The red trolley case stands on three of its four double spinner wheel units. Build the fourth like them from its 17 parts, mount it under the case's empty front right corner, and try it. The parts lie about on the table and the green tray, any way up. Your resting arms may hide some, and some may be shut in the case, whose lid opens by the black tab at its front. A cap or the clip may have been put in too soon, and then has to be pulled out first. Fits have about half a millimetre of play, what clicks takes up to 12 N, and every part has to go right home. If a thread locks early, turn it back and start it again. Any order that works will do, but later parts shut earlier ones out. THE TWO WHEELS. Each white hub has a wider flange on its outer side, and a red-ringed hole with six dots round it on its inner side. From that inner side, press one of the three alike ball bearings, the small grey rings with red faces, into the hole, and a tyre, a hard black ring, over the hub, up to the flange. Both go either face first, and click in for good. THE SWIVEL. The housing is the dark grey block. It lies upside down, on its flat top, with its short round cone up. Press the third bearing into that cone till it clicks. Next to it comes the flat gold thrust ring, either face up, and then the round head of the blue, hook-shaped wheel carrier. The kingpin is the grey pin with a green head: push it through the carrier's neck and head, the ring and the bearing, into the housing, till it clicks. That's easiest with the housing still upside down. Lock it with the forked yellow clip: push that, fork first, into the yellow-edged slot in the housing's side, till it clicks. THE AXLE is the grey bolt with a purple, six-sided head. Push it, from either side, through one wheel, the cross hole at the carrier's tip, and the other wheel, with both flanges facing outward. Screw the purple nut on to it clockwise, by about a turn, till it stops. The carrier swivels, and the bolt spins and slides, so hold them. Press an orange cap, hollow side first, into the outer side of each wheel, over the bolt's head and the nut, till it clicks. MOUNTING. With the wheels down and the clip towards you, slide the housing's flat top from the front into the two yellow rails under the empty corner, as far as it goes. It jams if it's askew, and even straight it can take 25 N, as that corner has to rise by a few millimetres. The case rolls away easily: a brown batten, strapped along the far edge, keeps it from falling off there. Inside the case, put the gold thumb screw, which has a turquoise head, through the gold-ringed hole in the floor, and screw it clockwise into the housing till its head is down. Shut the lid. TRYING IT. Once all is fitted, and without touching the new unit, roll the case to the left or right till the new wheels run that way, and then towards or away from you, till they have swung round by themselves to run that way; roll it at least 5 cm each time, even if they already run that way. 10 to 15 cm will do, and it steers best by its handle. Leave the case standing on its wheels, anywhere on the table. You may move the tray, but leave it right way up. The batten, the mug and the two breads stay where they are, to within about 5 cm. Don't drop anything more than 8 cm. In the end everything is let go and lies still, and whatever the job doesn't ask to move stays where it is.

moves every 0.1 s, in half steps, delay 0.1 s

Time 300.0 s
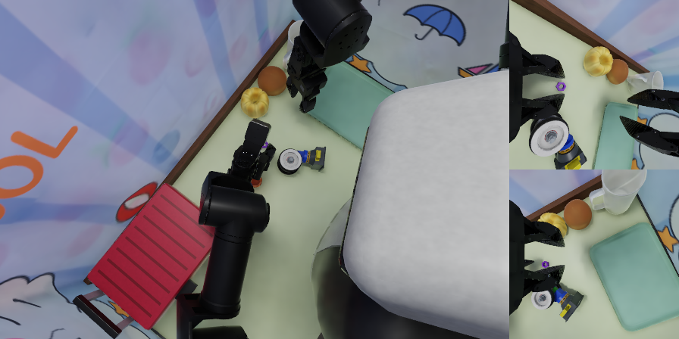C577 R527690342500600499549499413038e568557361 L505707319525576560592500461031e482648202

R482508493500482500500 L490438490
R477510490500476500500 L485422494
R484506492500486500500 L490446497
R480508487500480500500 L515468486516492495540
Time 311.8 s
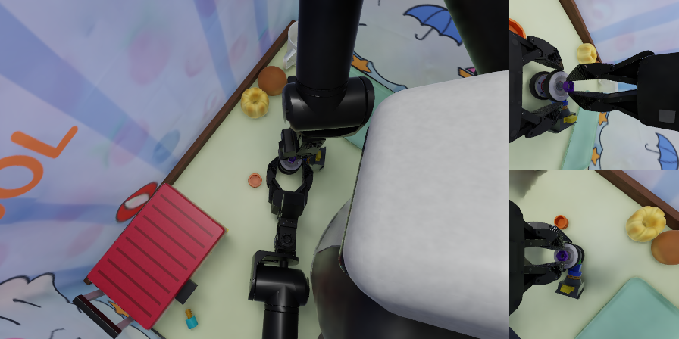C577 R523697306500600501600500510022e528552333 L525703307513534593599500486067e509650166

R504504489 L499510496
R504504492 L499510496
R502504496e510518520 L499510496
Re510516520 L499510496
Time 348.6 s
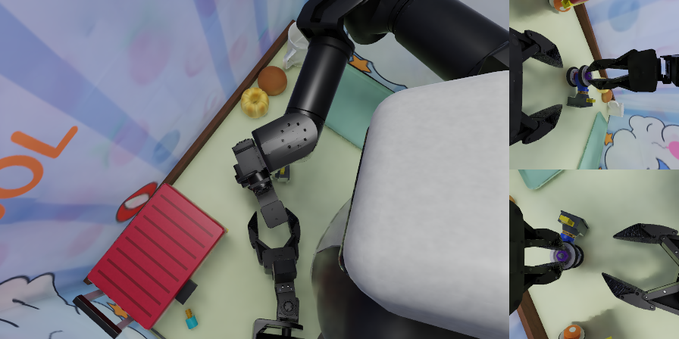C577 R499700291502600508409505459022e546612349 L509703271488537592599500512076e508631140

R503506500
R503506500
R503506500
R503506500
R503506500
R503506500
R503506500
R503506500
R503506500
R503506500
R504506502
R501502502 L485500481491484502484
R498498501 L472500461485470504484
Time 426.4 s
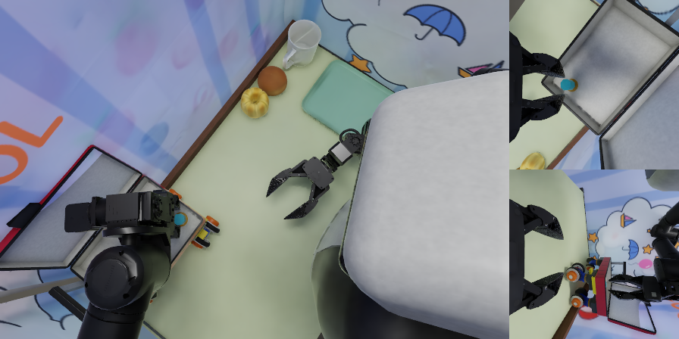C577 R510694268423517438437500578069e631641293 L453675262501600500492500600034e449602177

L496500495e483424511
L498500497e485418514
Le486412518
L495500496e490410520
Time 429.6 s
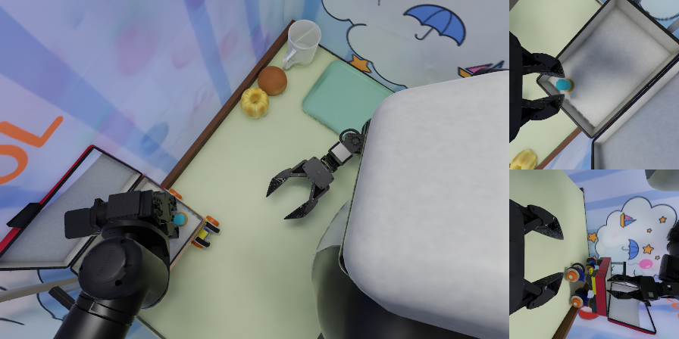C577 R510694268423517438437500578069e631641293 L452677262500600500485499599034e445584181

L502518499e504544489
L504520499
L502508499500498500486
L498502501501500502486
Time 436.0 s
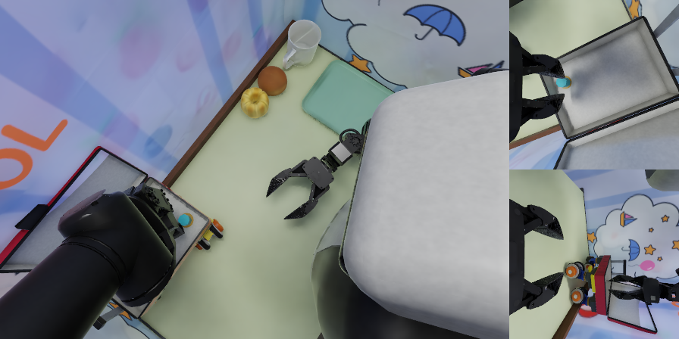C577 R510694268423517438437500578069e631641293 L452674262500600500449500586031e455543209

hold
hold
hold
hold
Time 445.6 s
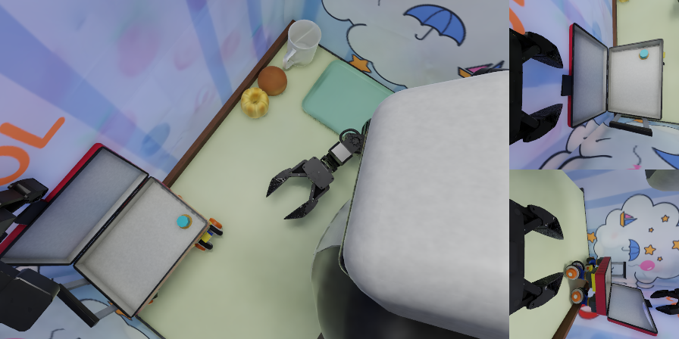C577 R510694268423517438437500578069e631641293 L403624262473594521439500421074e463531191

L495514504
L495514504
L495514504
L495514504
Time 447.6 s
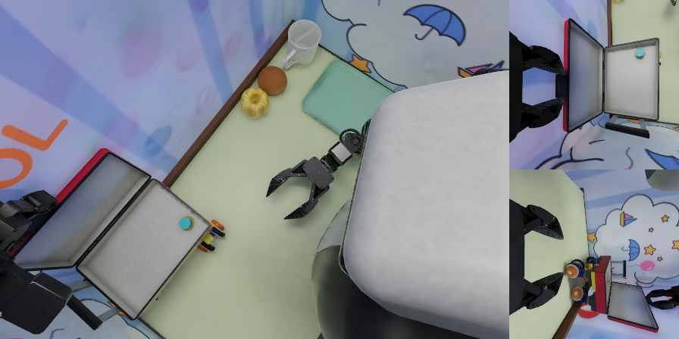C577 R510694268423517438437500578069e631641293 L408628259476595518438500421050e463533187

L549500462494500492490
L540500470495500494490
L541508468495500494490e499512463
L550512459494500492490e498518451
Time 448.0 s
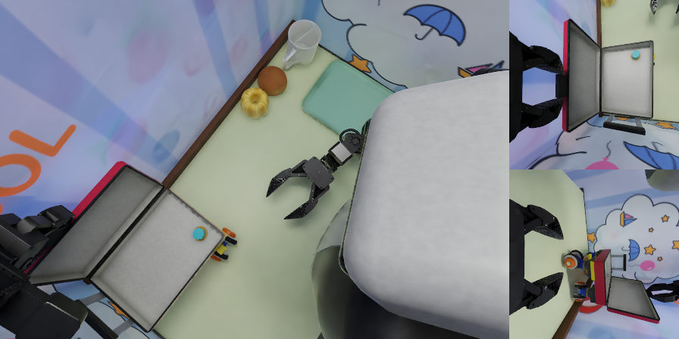C577 R510694268423517438437500578069e631641293 L415628253480597515439500421050e465532182

L543512467494502492490
L547522466493502490490
L553532457491500489490
L545530460493500490490e492526463
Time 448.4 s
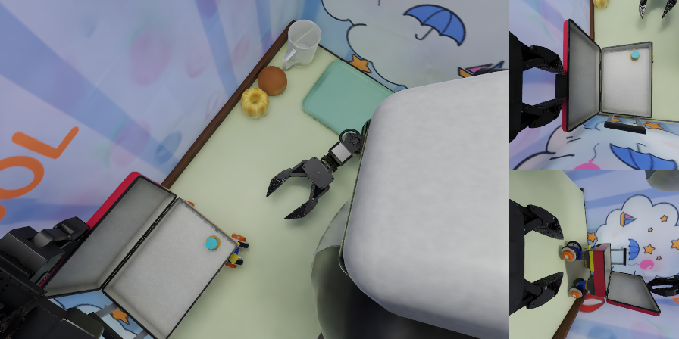C577 R510694268423517438437500578069e631641293 L423628248483598513439500421050e465533176

L553544454490502487490e486538458
L562554450489504486490
L500500500500500500490
L500500500
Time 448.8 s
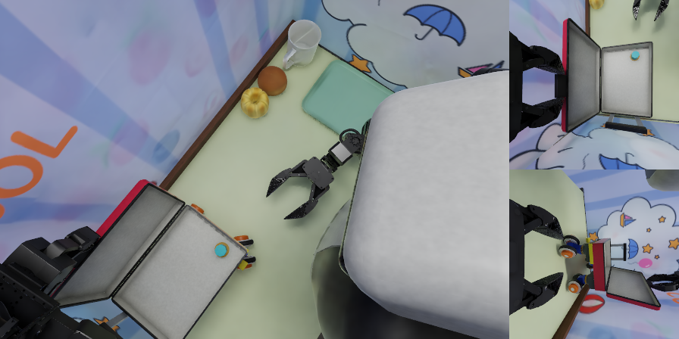C577 R510694268423517438437500578069e631641293 L425629245485598512440500420050e466535172

L494496505
L496494505
L496496505
L499496506
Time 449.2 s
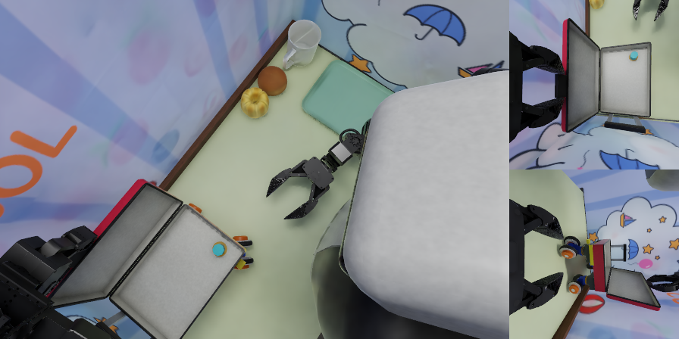C577 R510694268423517438437500578069e631641293 L425629245485598511440500420050e465535173

L499496506
L499494506
L498494504
L498496504
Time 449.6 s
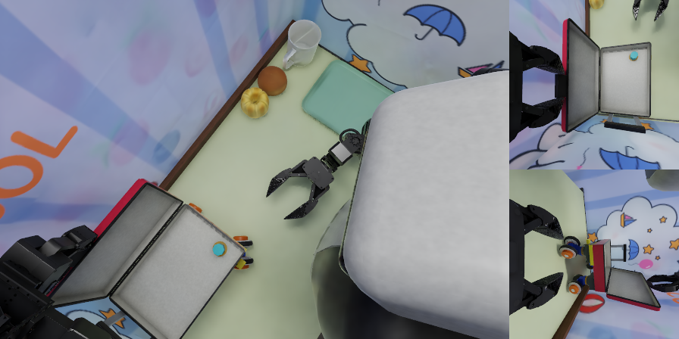C577 R510694268423517438437500578069e631641293 L425629246485598511440500420050e465535174

L500496503
L498496501
hold
hold
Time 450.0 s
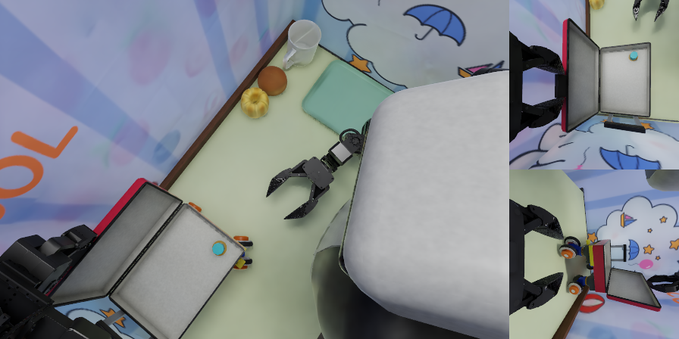C577 R510694268423517438437500578069e631641293 L425628246485598512439500420050e465534174

hold
hold
hold
hold
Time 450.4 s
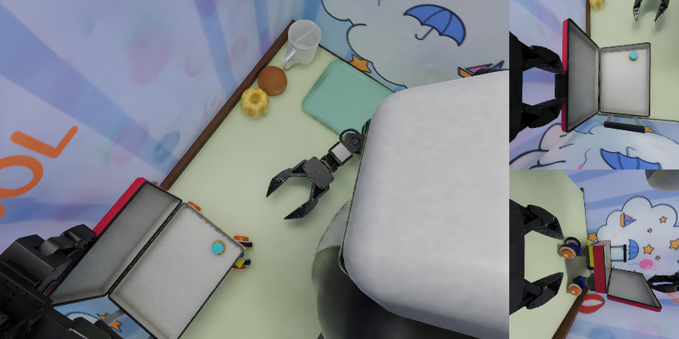C577 R510694268423517438437500578069e631641293 L425628246485598512439500420050e465534173

hold
hold
hold
hold
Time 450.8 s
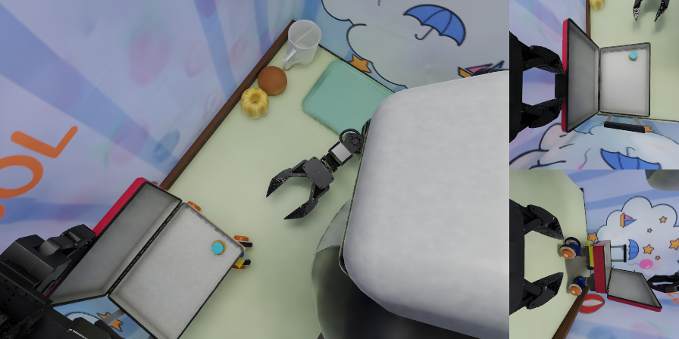C577 R510694268423517438437500578069e631641293 L424628246485598512439500420050e465534173

hold
hold
hold
hold
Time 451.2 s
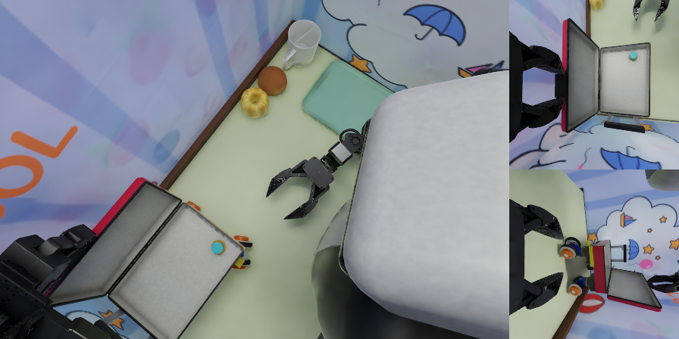C577 R510694268423517438437500578069e631641293 L424628246485598512439500420050e465534173

hold
hold
hold
hold
hold
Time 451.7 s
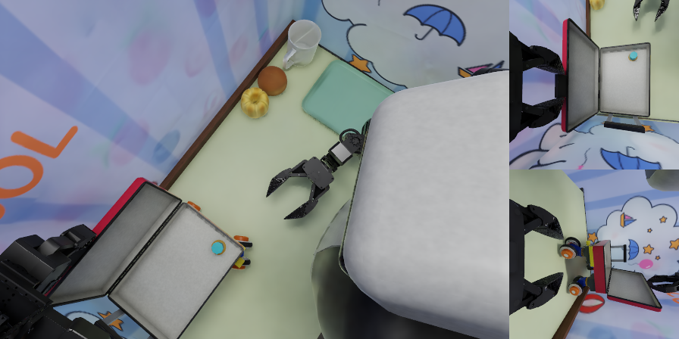C577 R510694268423517438437500578069e631641293 L424628246485598512439500420050e465534173

hold
hold
hold
L492502506496500495490
L484502512489498489490
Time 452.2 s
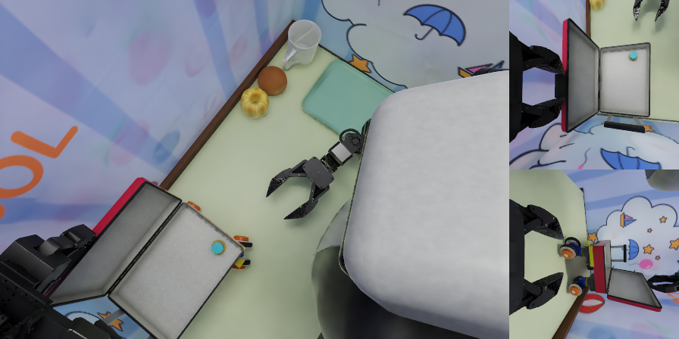C577 R510694268423517438437500578069e631641293 L424628246486598511439500420050e464534176

L479500519489498489490
L477500520493500490490
L481500515495500494490
L490500507502500503490
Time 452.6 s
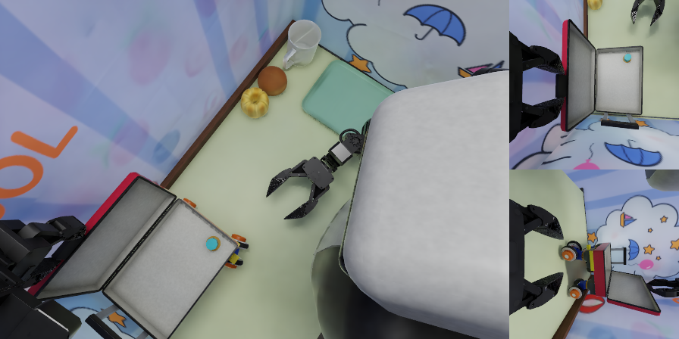C577 R510694268423517438437500578069e631641293 L420628249493600505440500420050e462534184

L501498502510500513490
L505496496513500517490
L508496497513500517490
L509500496513502517490e508528421
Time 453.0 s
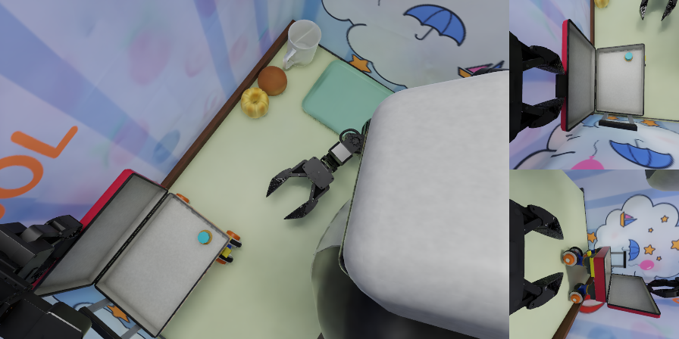C577 R510694268423517438437500578069e631641293 L419627249483598512440500420050e463535178

L509502496513502517490e504542419
L508504497513502517490
L510504500515502516490
L509508498513500517490e498574428
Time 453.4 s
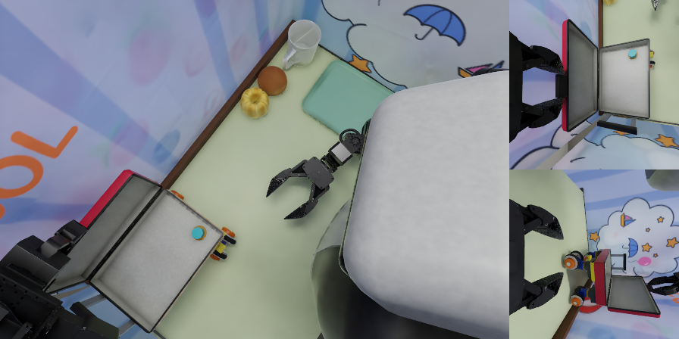C577 R510694268423517438437500578069e631641293 L420627249469592522440499420050e465544162

L509510498513500517490e495592431
L510510500509502508490
L513510500
L513510500
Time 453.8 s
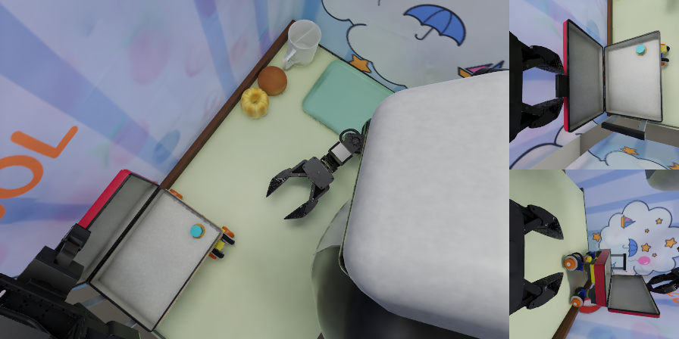C577 R510694268423517438437500578069e631641293 L419627248461588528441499419050e465554153

L510510500
L510510500
L510510500
L510510500
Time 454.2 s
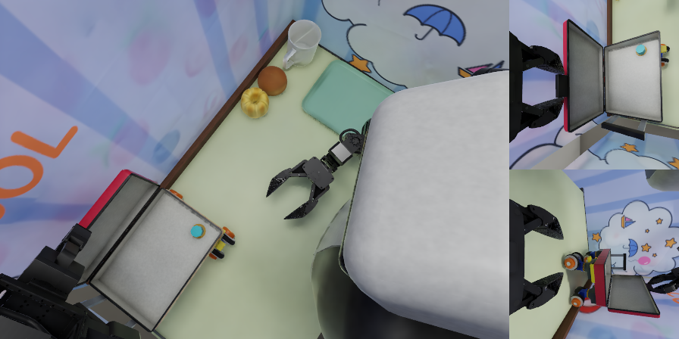C577 R510694268423517438437500578069e631641293 L420627248461588528440499420050e465554153

L507508500
L506508498
L506508498
L505508496
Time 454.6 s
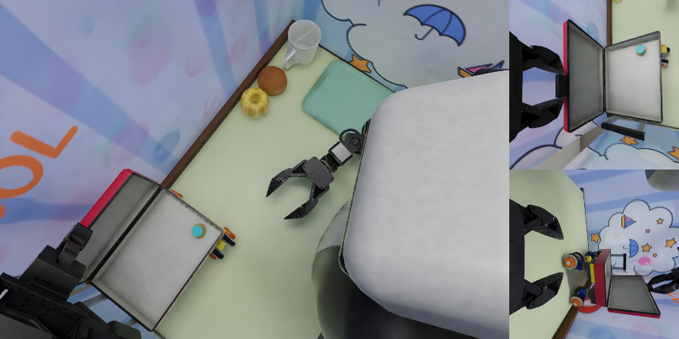C577 R510694268423517438437500578069e631641293 L420627249461588528440500420050e465554153

L505508496
L505508496
L505508496
L505508496
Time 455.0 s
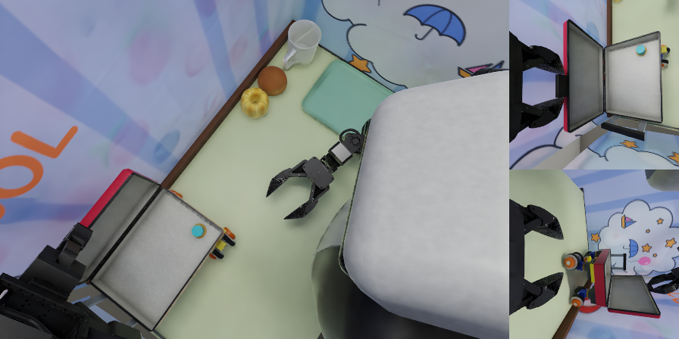C577 R510694268423517438437500578069e631641293 L420627249461588528440500420050e465554153

L505508496
L505508496
L505508496
L505508496
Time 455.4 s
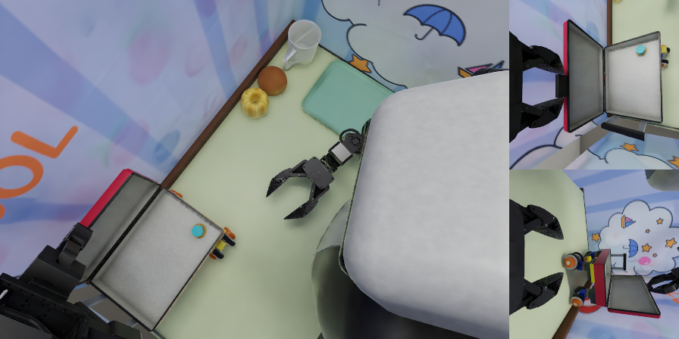C577 R510694268423517438437500578069e631641293 L420627249461588528440500420050e465554153

L505508496
L505508496
L505508496
L505508496
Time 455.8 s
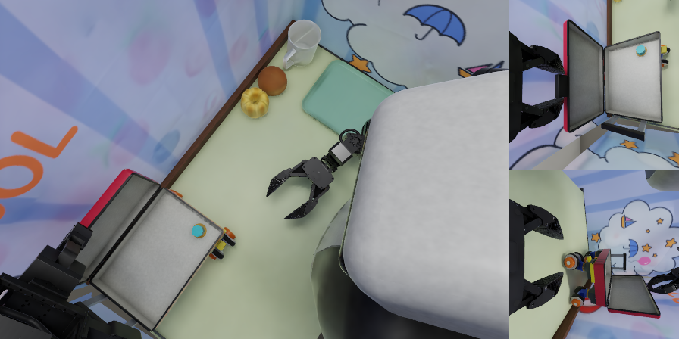C577 R510694268423517438437500578069e631641293 L420627249461588528440500420050e465554153

L505508496
L505508496
L505508496
L505508496
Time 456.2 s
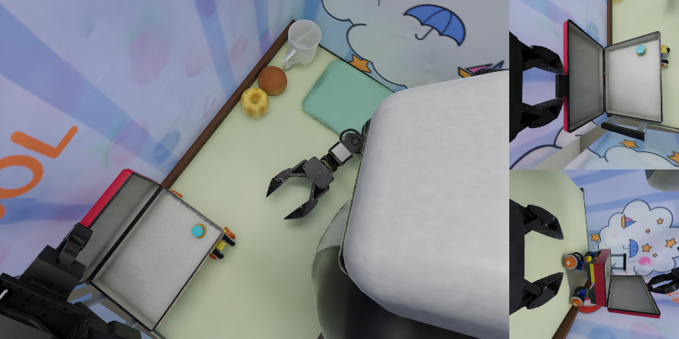C577 R510694268423517438437500578069e631641293 L420627249461588528440500420050e465554153

L505508496
L505508496
L505508496
L505508496
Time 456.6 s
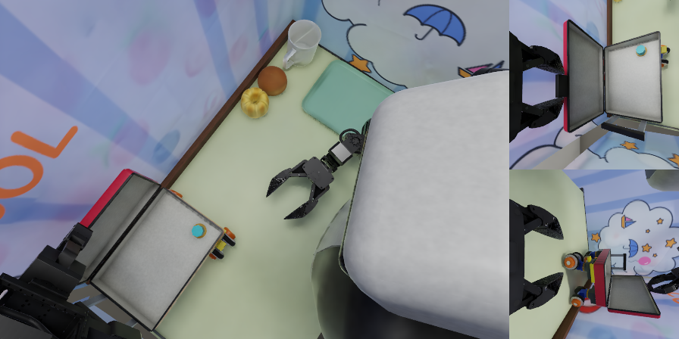C577 R510694268423517438437500578069e631641293 L420627249461588528440500420050e465554153

L505508496
L505508496
L505508496
L505508496
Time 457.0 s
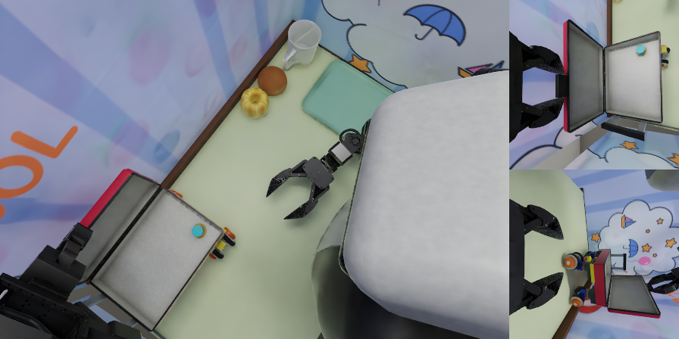C577 R510694268423517438437500578069e631641293 L420627249461588528440500420050e465554153

L505508496
L505508496
L505508496
L505508496
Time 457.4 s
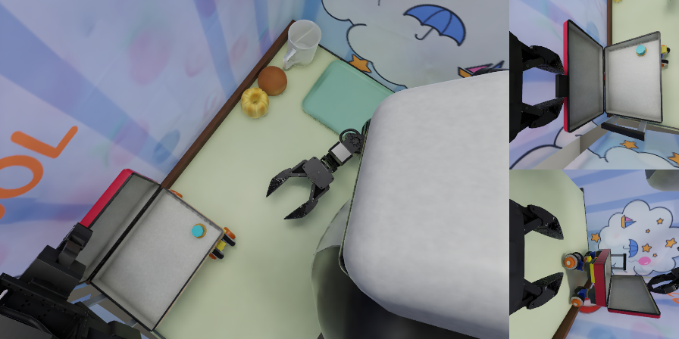C577 R510694268423517438437500578069e631641293 L420627249461588528440500420050e465553153

L505508496
L505508496
L505508496
L505508496
L505508496
L505508496
L505508496
L517508489494498492506
L528510481488494484500
L535512473486496485500
L531512468487498490500e491528492
L541516461487500487500e491544482
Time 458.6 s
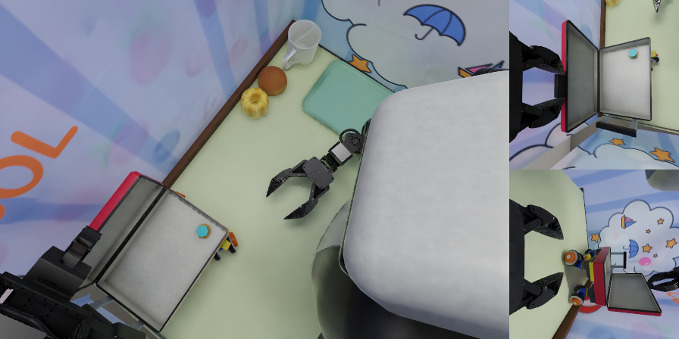C577 R510694268423517438437500578069e631641293 L425628246468592522443500418050e465552154

L549520465491502484500
L554526461488502484500
L557532456487500483500
L537524469490500487500e494538489
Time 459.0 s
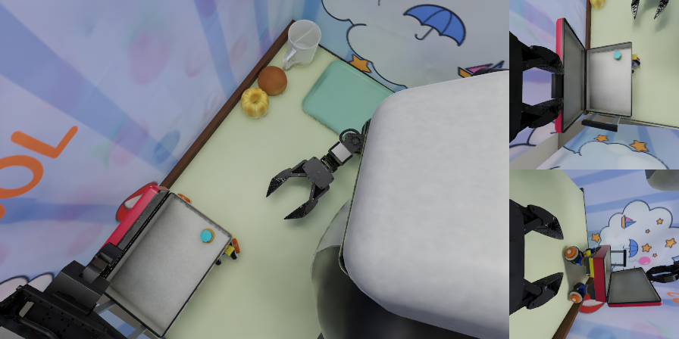C577 R510694268423517438437500578069e631641293 L437632237480597514442500418050e464559151

L535530470490500487500e491542492
L543536467488500484500
L538532471489500486500
L535536470489500486500
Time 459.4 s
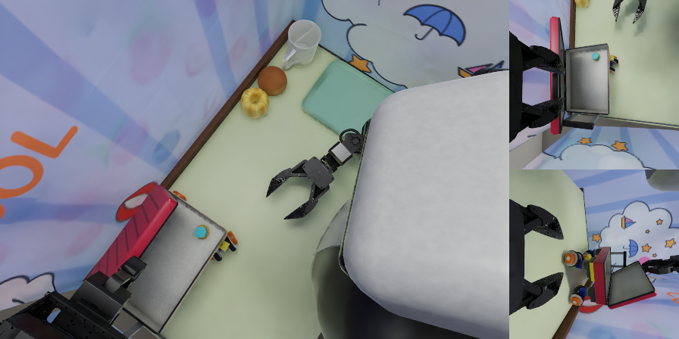C577 R510694268423517438437500578069e631641293 L444637232489599508442500418050e463564149

L540544467487500483500
L532538473487500487500
L526540475487500487500e492514506
L531550471486500485500e487512510
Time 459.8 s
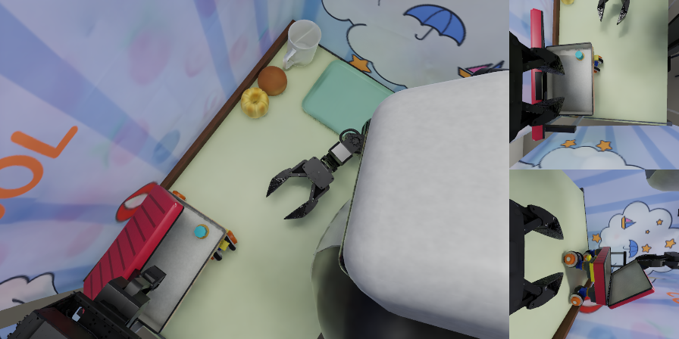C577 R510694268423517438437500578069e631641293 L452646227501600500442500418046e462566150

L526544478489500486500
L521546479487500487500
L520556477486500485500
L513542480490500490500
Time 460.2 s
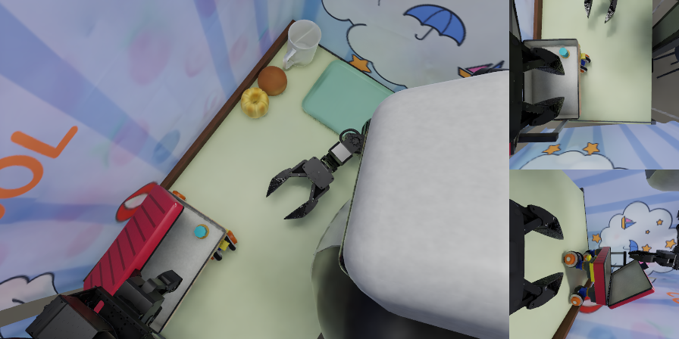C577 R510694268423517438437500578069e631641293 L458656223513599493442501418046e459566153

L509544483488500491500
L511554484489502489500
L508550484488502491500
L503542488493500498504
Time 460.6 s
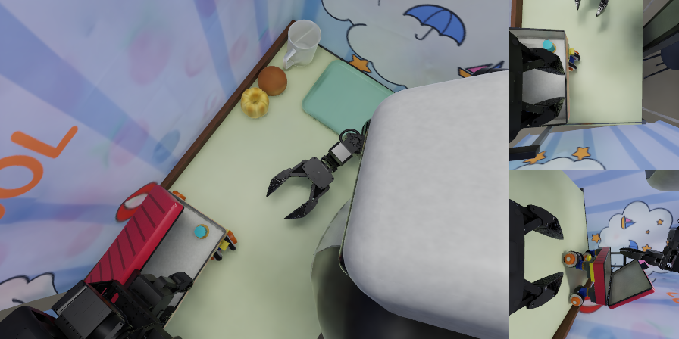C577 R510694268423517438437500578069e631641293 L462665220521597486442501418046e456566158

L500538493
L501532494
L499524496
L498520497498502501500
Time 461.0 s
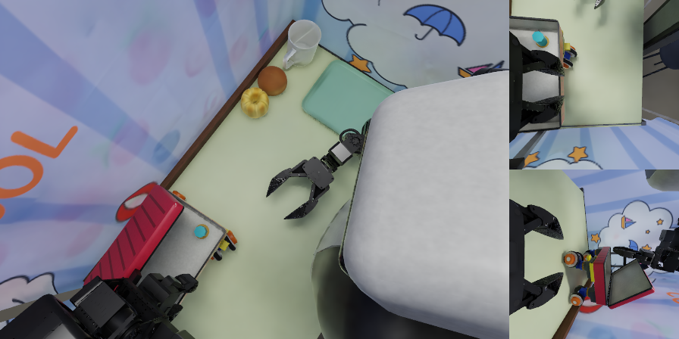C577 R510694268423517438437500578069e631641293 L463672219521597485443500418040e454568161

L496518498498502501514
L493514498
L492514499498500501496
L493514500498500501490
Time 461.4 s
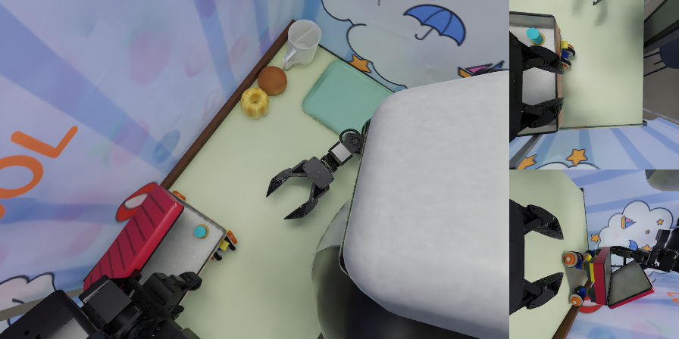C577 R510694268423517438437500578069e631641293 L463675219522596485442501418050e453568162

L492514499498500501491
L492510496
L490506497
L493502498
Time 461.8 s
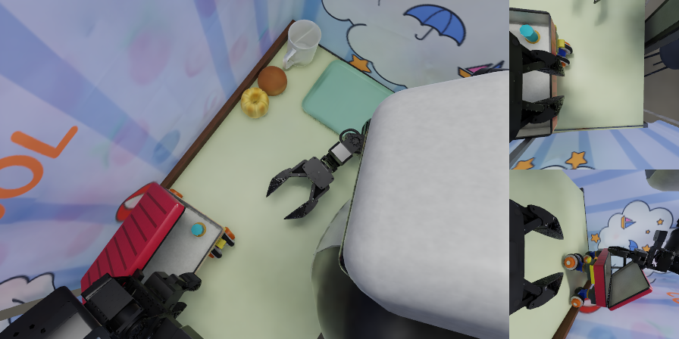C577 R510694268423517438437500578069e631641293 L463677219523596485443501418041e453569163

L492500499
L492500499
L492500499
L492500499
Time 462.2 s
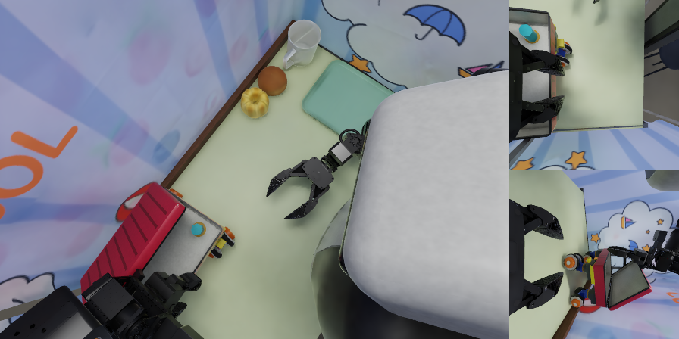C577 R510694268423517438437500578069e631641293 L463677219523596485442501418041e453569163

L494500499
hold
hold
hold
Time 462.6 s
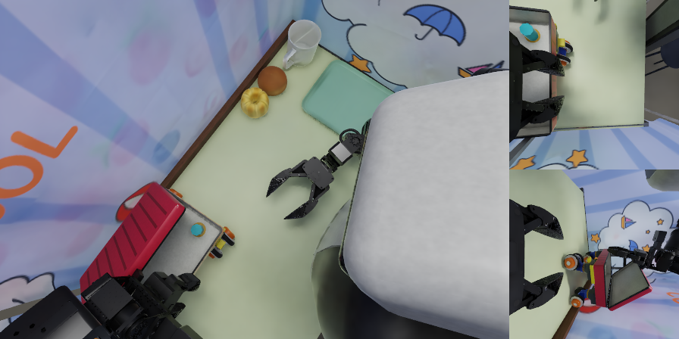C577 R510694268423517438437500578069e631641293 L462677219522596484442500418041e453568163

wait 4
L521464527502500503479
L540428552504502505479
L551410567506504505484
L547410565505504506494
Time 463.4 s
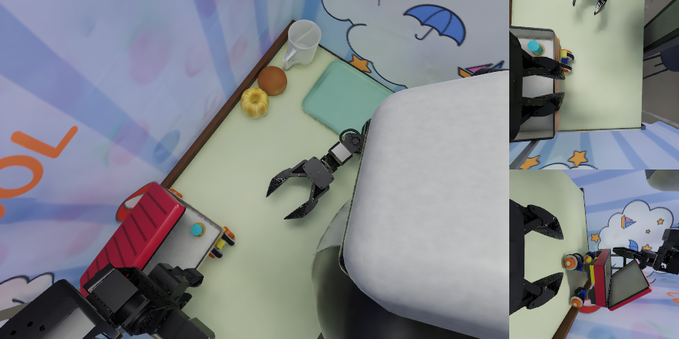C577 R510694268423517438437500578069e631641293 L467668225520597486443500418024e453565164

L531406564506502508500
L517402565507502510500
L499400564507500510500
L487398563506500511500
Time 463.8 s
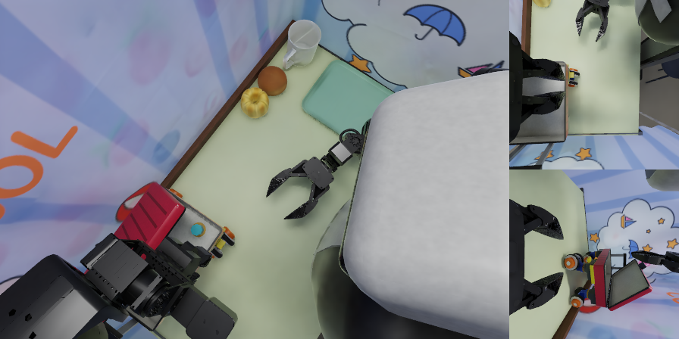C577 R510694268423517438437500578069e631641293 L473649238515598489443500418021e455554169

L472404569506498511500
L465412572507498510500
L461452558505500506500
L466488538
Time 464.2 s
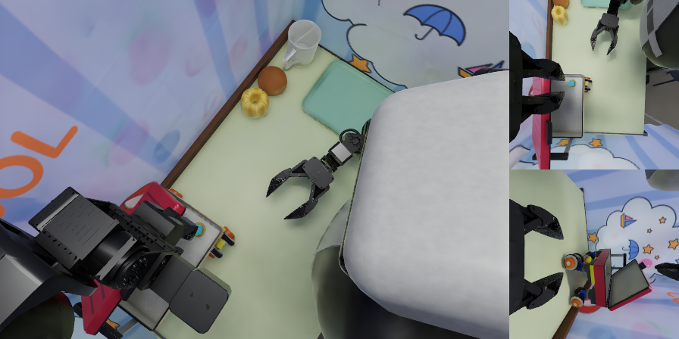C577 R510694268423517438437500578069e631641293 L466630252508599494444499417021e457545177

L475506524
L482506519
L485504517
L488504514
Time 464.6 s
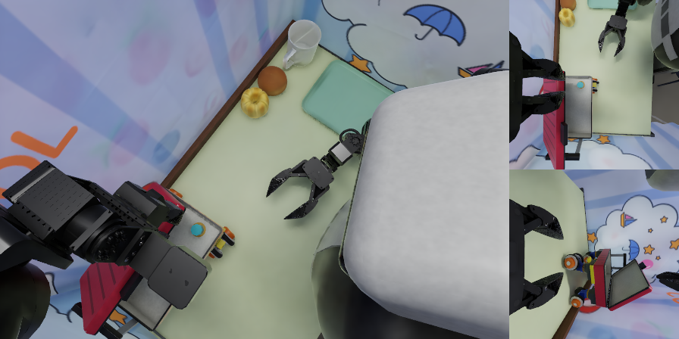C577 R510694268423517438437500578069e631641293 L462631256508599494443499417021e456544181

L490504513
L492504509
L492504509
L491502512
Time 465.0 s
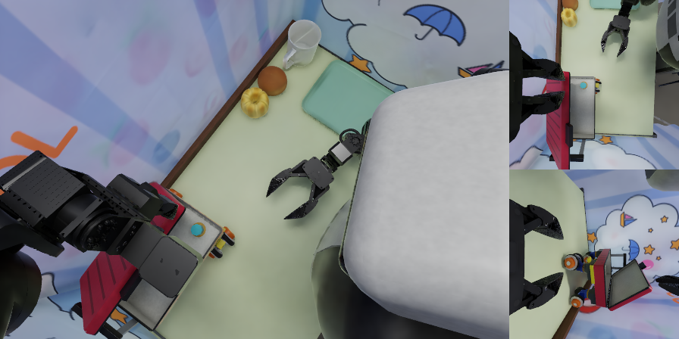C577 R510694268423517438437500578069e631641293 L459632258508599494444499417021e455544184

L496502508
hold
hold
hold
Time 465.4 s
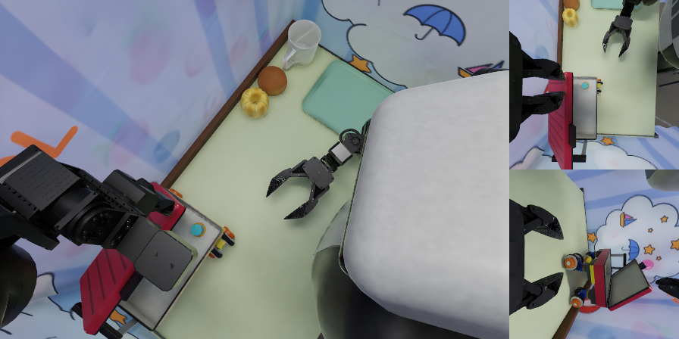C577 R510694268423517438437500578069e631641293 L458632259508599494444499417021e455544185

hold
hold
hold
hold
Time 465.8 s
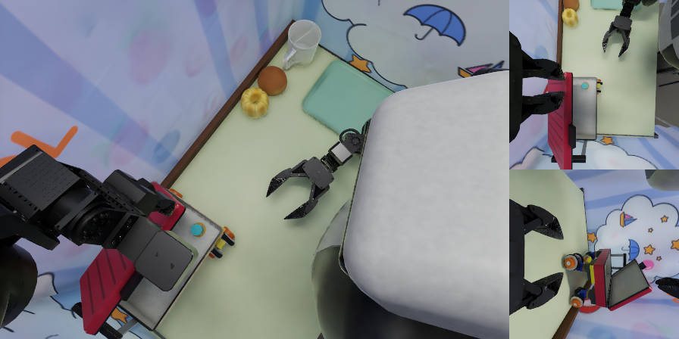C577 R510694268423517438437500578069e631641293 L459632259508599494443499418021e455544185

hold
hold
hold
hold
